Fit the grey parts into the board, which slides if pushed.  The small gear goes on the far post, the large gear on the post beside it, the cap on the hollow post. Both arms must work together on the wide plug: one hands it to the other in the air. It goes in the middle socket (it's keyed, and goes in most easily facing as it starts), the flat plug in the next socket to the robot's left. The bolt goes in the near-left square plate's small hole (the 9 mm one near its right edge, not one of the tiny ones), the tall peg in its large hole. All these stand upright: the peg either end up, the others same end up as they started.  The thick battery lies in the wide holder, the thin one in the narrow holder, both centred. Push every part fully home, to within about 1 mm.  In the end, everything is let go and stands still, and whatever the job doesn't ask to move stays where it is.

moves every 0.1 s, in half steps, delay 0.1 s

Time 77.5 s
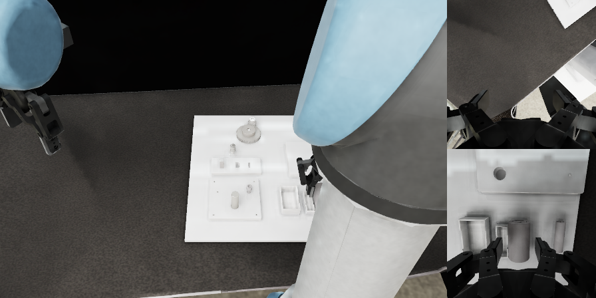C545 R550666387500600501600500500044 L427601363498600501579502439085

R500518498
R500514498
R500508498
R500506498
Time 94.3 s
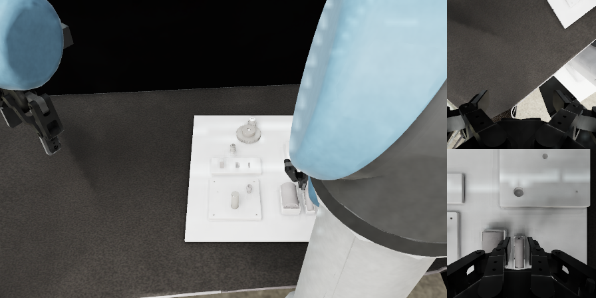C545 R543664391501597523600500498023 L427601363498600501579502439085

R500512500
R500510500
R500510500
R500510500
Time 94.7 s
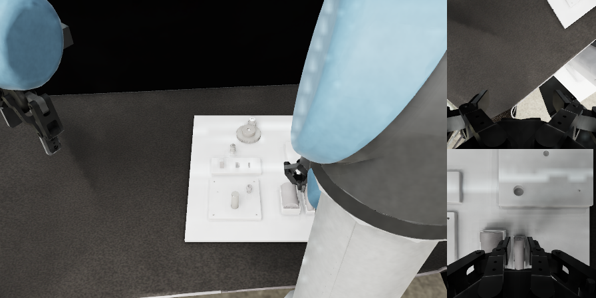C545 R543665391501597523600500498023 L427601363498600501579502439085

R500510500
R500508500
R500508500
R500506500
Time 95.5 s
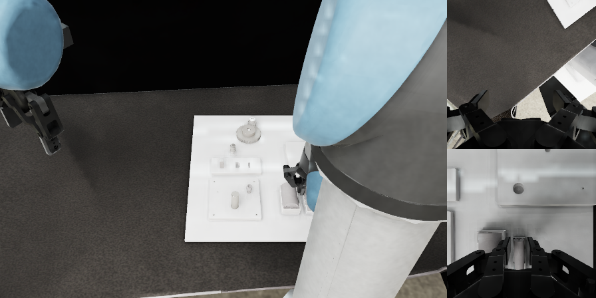C545 R543668391501597523600500498023 L427601363498600501579502439085

hold
hold
hold
R500500500
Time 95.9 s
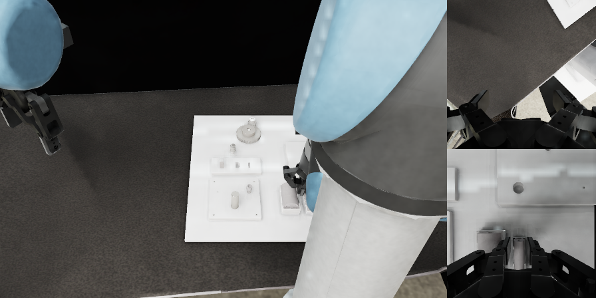C545 R543668391501597523600500498023 L427601363498600501579502439085

R500498500500500500477
R500498500500500500477
R500498502500500500479
R500498502500500500486
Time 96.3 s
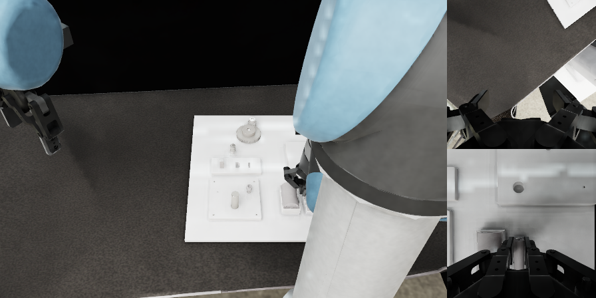C545 R543668391501597523600500498014 L427601363498600501579502439085

R500500502500500500486
R500500500500500500486
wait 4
R500498500494500502490
R500496500488500501490
R500496500484500501490
R500496500484500499490
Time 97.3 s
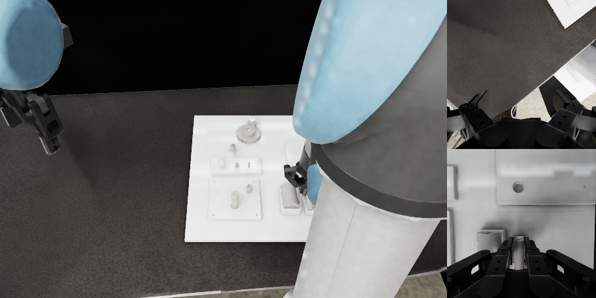C545 R543668391500598518600500498013 L427601363498600501579502439085

R500498500488500499490
R500500500492500499490
R500502498
hold
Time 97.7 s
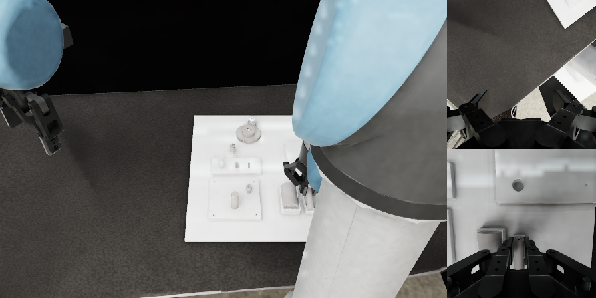C545 R543668391501599511600500498013 L427601363498600501579502439085

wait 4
R500500498
R500500496
hold
hold
R500502498496500502490
R500502498492500501490
R500504500490500501490
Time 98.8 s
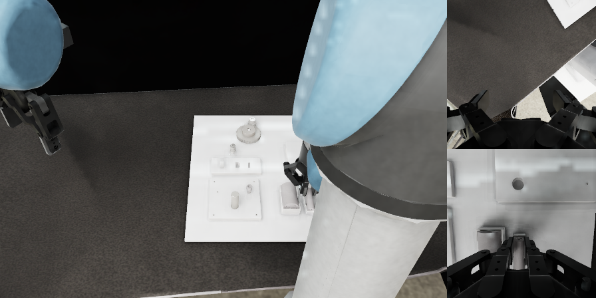C545 R543668390500599510600500498013 L427601363498600501579502439085

R500504500492500499490
hold
hold
hold
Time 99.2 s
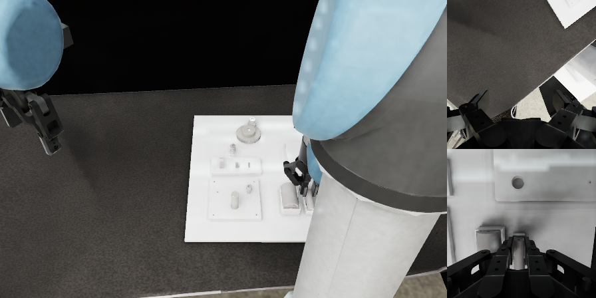C545 R543668390500600505600500498013 L427601363498600501579502439085

hold
R500502500496500500490
R500502502492500499490
R500504502492500499490
R500502502494500502490
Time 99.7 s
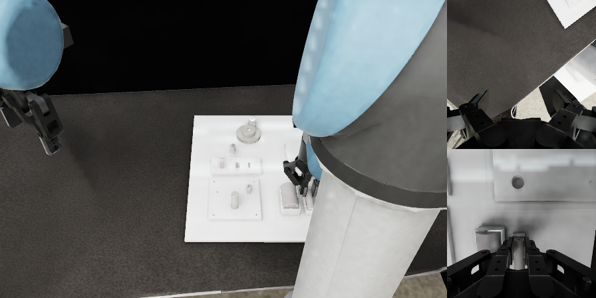C545 R543669390500600502600500498013 L427601363498600501579502439085

R500502502
hold
R500500504500500500514
R500498504500500500509
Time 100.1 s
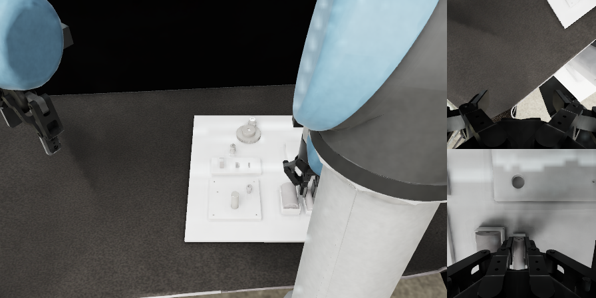C545 R543669390500600500600500498013 L427601363498600501579502439085

R500498502500500500509
hold
R500488502
R500478502
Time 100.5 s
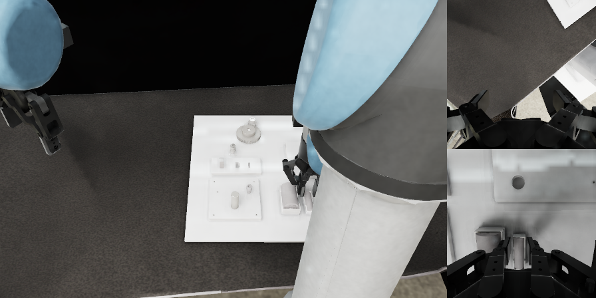C545 R543669391500600500600500498022 L427601363498600501579502439085

R500468500500500500511
R500466500502500500511
R500464502502500498509
R502470502
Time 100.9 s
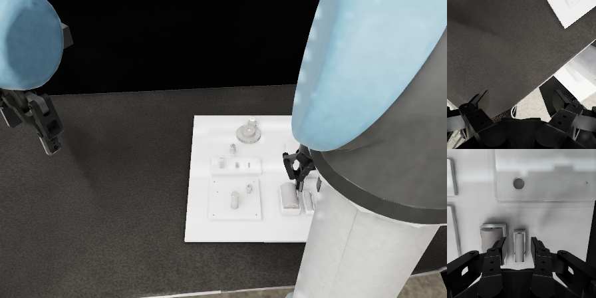C545 R543664390500600500600500498033 L427601363498600501579502439085

R502480502
R502490502
R500496504
R500496502
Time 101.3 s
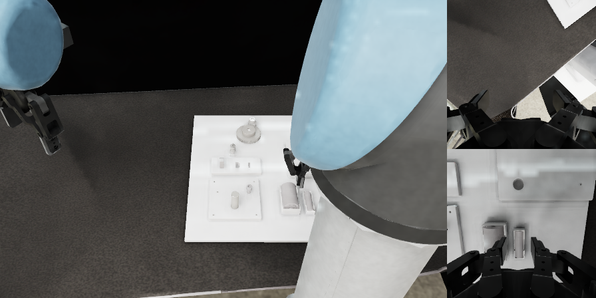C545 R543662390500600500600500498033 L427601363498600501579502439085

R500496502
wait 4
L502500502
L507500511500494500500
L514498523500488500500
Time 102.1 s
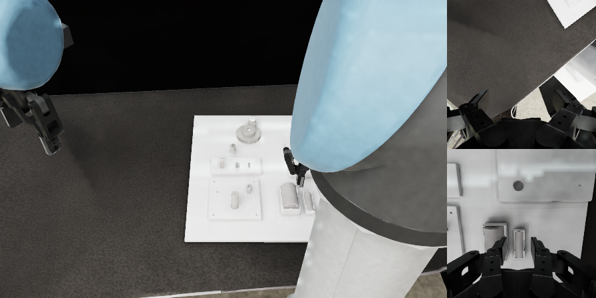C545 R543661391501600501600499498033 L427601363498600501579502439085

L523498536500482500500
L533498547500478500500
L542502557502472500500
L551504568502468498500
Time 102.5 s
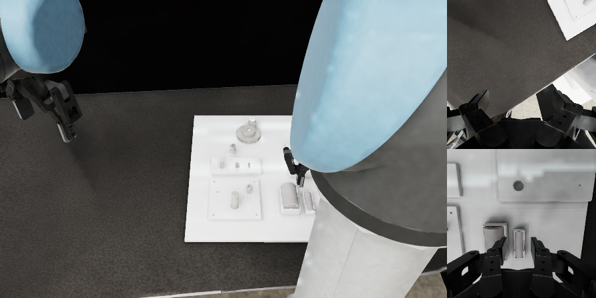C545 R543661391501600501600499498033 L431601370498600500586502449085

L558506577502464498500
L564510581500460498500
L572516586500458500500
L578522588500456500500
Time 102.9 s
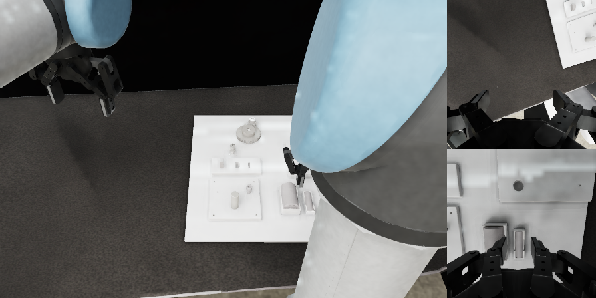C545 R543661391501600501600499498033 L442603384499600500596501471085

L585528591500454500500
L587534591502452498500
L594540589502450498500
L596546585500450498500
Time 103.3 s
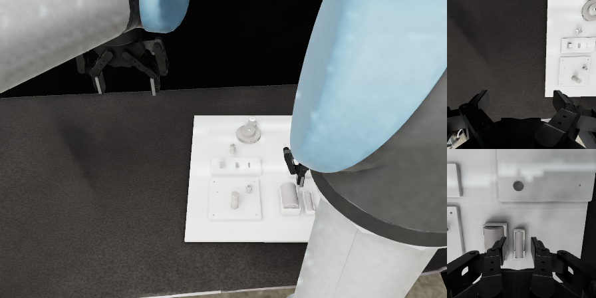C545 R543661391501600501600499498033 L457608400499600501600501500085

L598552582500450500500
L596558577500452500500
L597562571500454500500
L593564565500456498500
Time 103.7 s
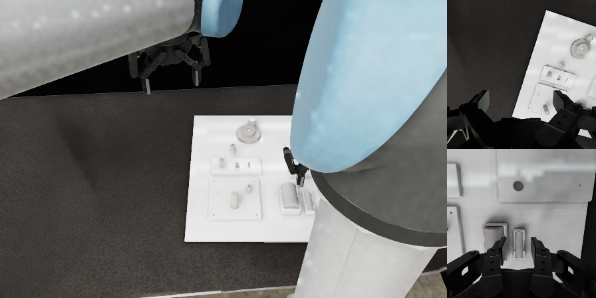C545 R543661391501600501600499498033 L474618415499600500595501532085

L590564559500458498500
L582562552500460498500
L577560544500464500500
L567556537500470500500
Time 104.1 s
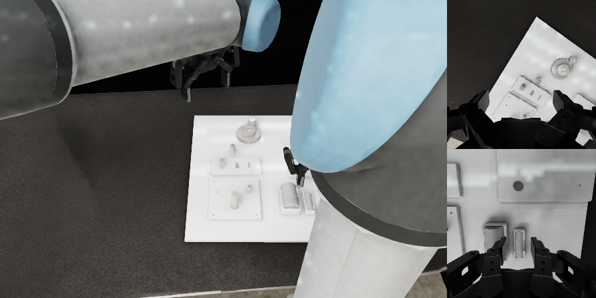C545 R543661391501600501600499498033 L490629425500600500583500556085

L558550528500474500500
L546542524500478500500
L537532517500484500500
L523520510500492500500
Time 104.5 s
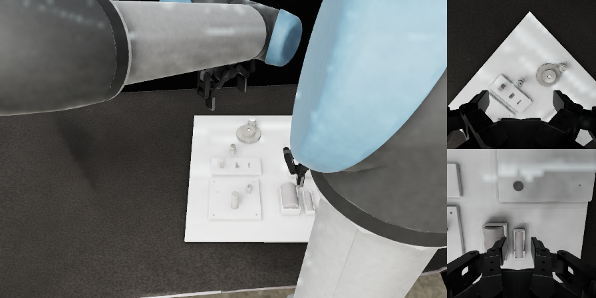C545 R543661391501600501600499498033 L500638430500600500573500568085

L512508505
L504502502
hold
hold
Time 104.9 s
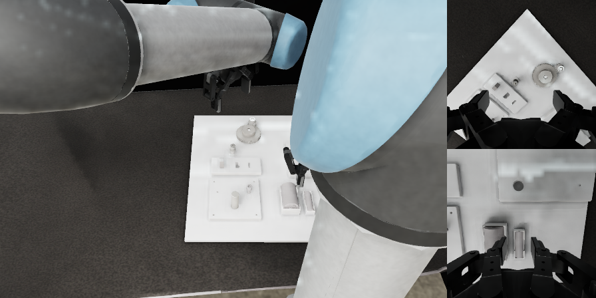C545 R543661391501600501600499498033 L502640431500600500571500570085

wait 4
R502502504
R505504516506500502500
R510510533512500505500
R514516547518502505500
R520520558524502506500
R525520566528502506500
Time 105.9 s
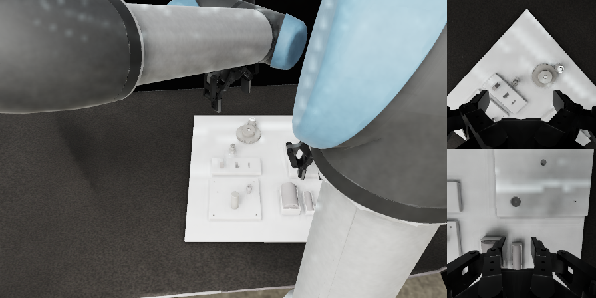C545 R545662398498600510600502498033 L502640431500600500571500570085

R531520573532500506500
R534516575534500507500
R537512573538500505500
R541506567538500503500
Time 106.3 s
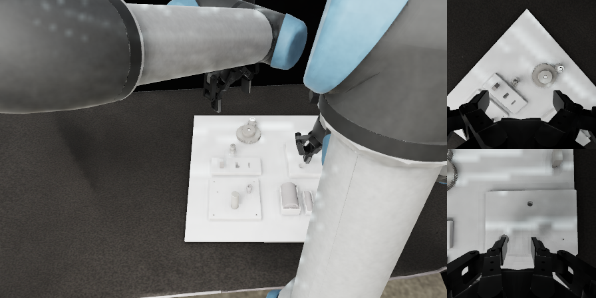C545 R551664412495595531600506498033 L502640431500600500571500570085

R542502559538498501500
R542498551538496499500
R539494543536496497500
R537492535535496495500
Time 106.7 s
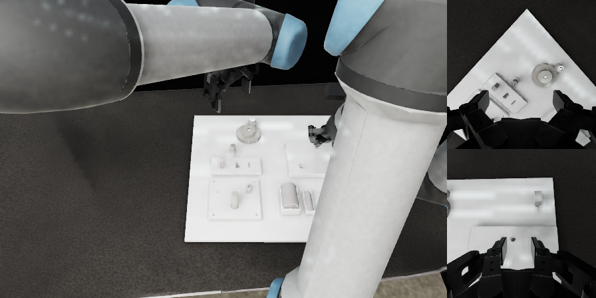C545 R559663423494584554600506501033 L502640431500600500571500570085

R534490527531496494500
R529490518526496496500
R521490512520498496500
R516494505514498497500
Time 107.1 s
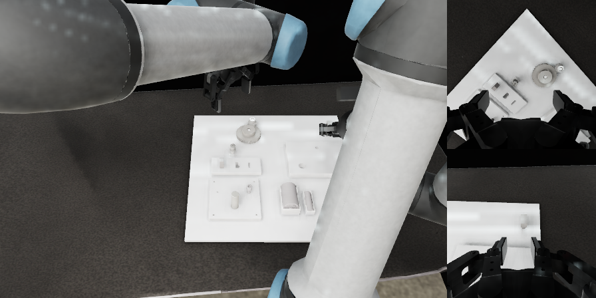C545 R565659429496572570600502504033 L502640431500600500571500570085

R510500501508500497500
R504504498
R500508498
R498508498
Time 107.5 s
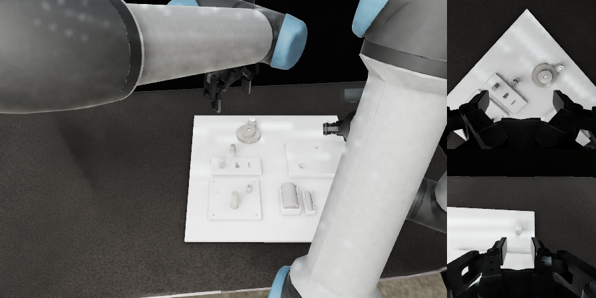C545 R567658430497567574600499504033 L502640431500600500571500570085

R498508498
R498506498
R500504498
hold
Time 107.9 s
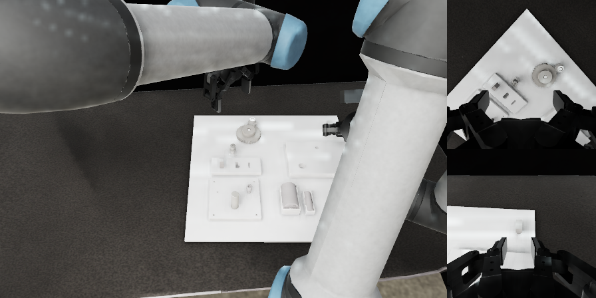C545 R566659429497568574600500504033 L502640431500600500571500570085

hold
R497510508
R499516518
R498522524
R500520524
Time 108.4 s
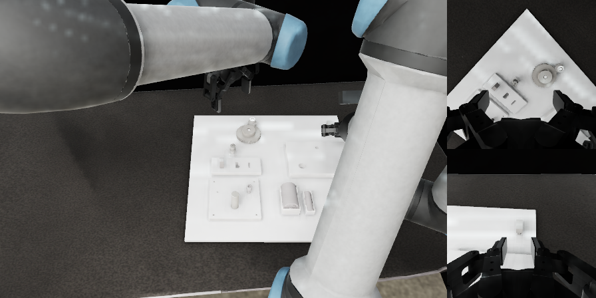C545 R566661431497568573600500504033 L502640431500600500571500570085

R499514518
R499512518
R499510516500502500500
R499514518
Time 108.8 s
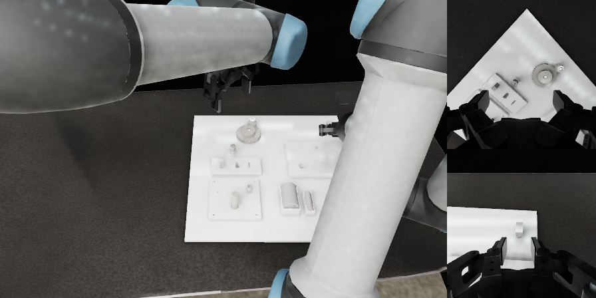C545 R566664435497568573600500504033 L502640431500600500571500570085

R499512518
R499512518
R501510516
R501508512
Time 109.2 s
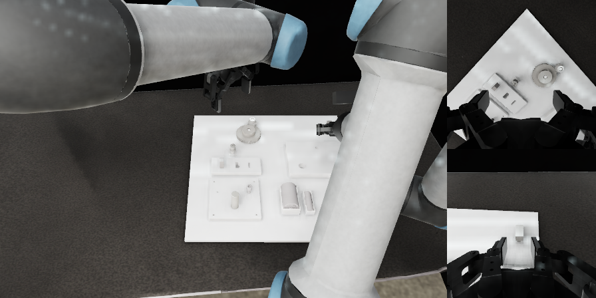C545 R566666437497568573600500504033 L502640431500600500571500570085

R501508510500502500492
R499506510500502500492
R499508510500500500493
R499506508
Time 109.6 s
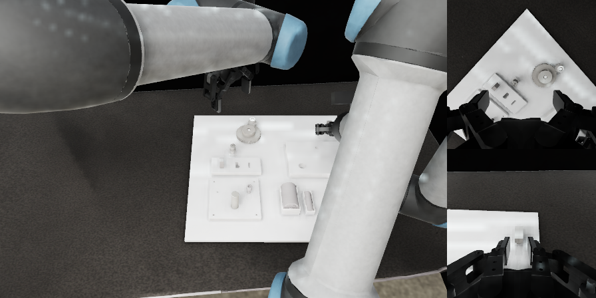C545 R566668439498568573600500503025 L502640431500600500571500570085

R499506508
R502504506
R502504506
R500504504
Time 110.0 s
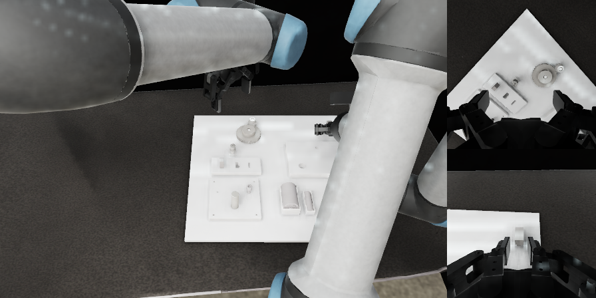C545 R566669440498568573600500503025 L502640431500600500571500570085

R500504502
hold
hold
hold
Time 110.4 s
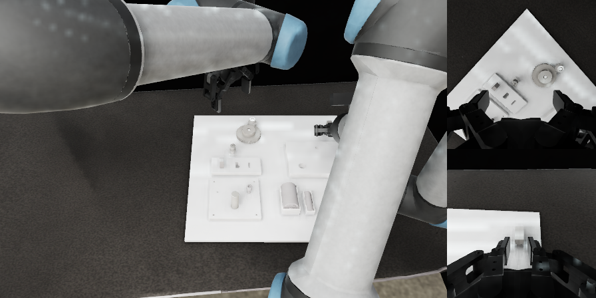C545 R566670440498568573600500503025 L502640431500600500571500570085

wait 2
R500498502502500500475
R500498502502500500475
R500500500500500500478
R502500500500502500489
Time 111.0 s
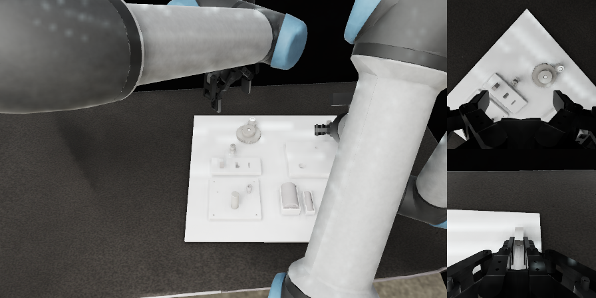C545 R566669441498568574600500503011 L502640431500600500571500570085

R502500500500502500489
R500500500500500500489
hold
hold
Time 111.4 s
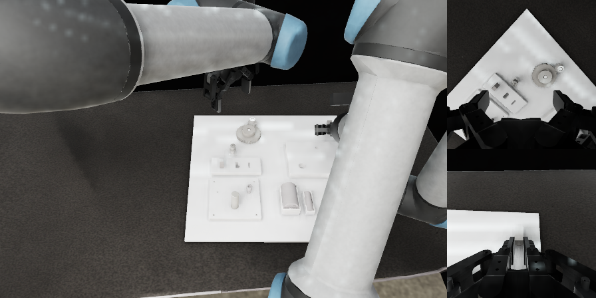C545 R566669441498568574600500503011 L502640431500600500571500570085

hold
hold
R500492500
R500484500
R500484500
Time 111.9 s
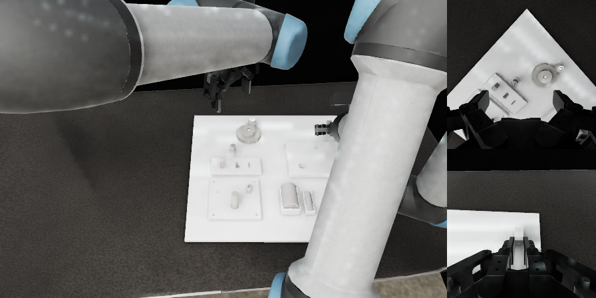C545 R566669441498568573600500503011 L502640431500600500571500570085

R500490500
R500496500
R500496500
R500496500
R500496500
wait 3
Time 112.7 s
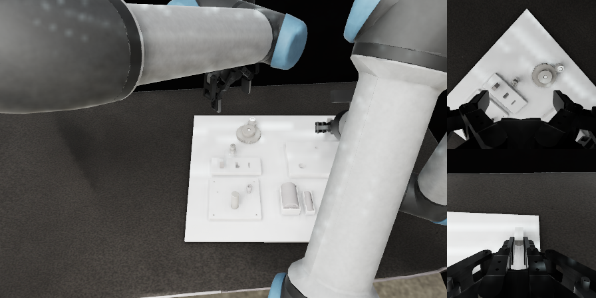C545 R566667441498568573600500503011 L502640431500600500571500570085

R488496499498494500490
R454488495496478498490
R411476487494456498490
R371462476494436498490
R350450463496426500490
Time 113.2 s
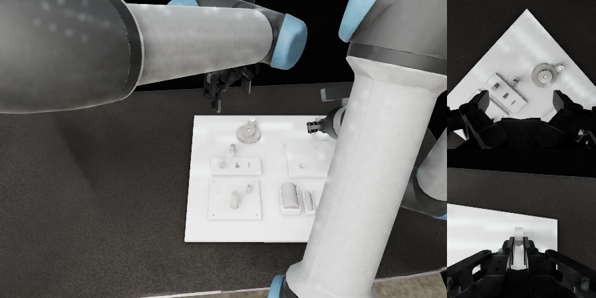C545 R559666440489570571599499516011 L502640431500600500571500570085

R343442452500424500490
R356442445504432502490
R383448449506444504490
R424464464506464504490
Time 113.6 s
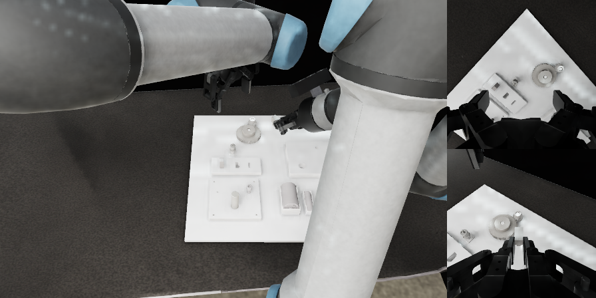C545 R529655431456570557579500562011 L502640431500600500571500570085

R467484483504484502490
R490498495
hold
hold
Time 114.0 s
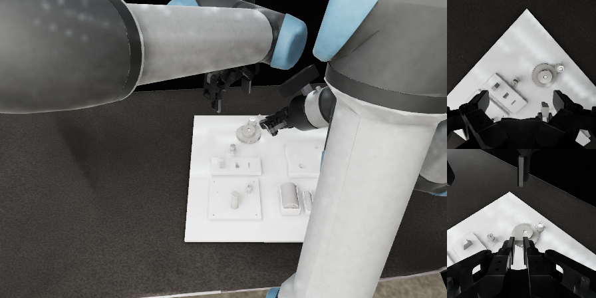C545 R522651427449568553571499570011 L502640431500600500571500570085

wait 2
L530508502
L586526506
L608534506
L570524503
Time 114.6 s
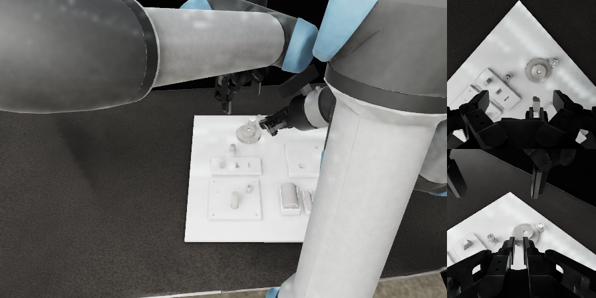C545 R522651427449568553571499570011 L510642432500600500571500570085

L520506500
L500498500
hold
hold
L502504500500498498460
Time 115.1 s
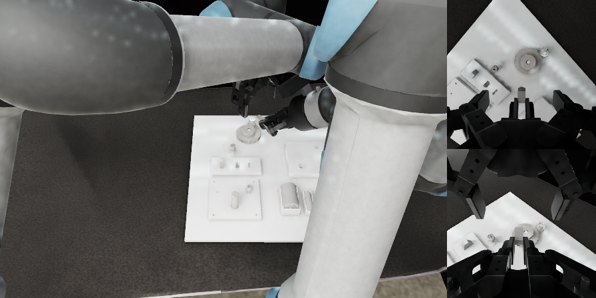C545 R522651427449568553571499570011 L516644432499600500571500570085

L502510498502498498460
L502512498502500500460
L500510498500500500465
L500508500500500500478
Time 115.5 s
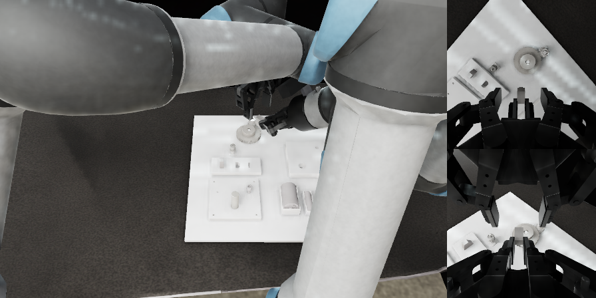C545 R522651427449568553571499570011 L517646432500600501571499570049

L500510500500500500486
L498512500
L500510500
L500510500
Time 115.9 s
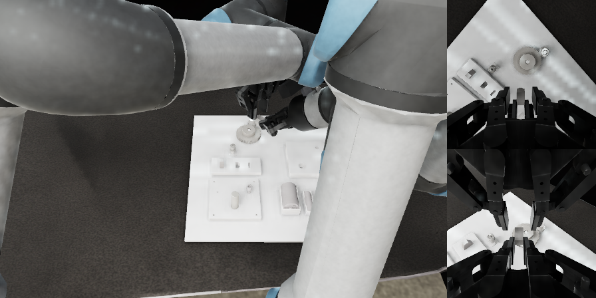C545 R522652427449568553571499570011 L517647432500600501571499570031

L500510500
L498510500
L498510500
L498510500
